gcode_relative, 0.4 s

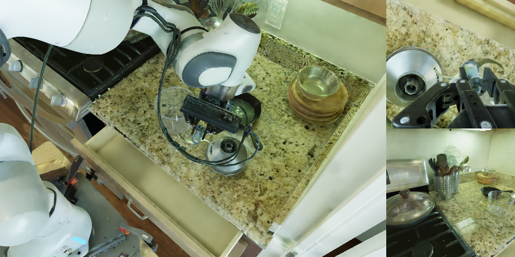R 407 -131 169, -24 12 -96, -37 91 20, 27. Camera 60 -422 852, 42 38 -83, 67 -74 0

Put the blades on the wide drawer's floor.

G91 G1 X-54.1 Y-84.8 Z-18.7 A0.6 B4.3 C-14.0 S0.0
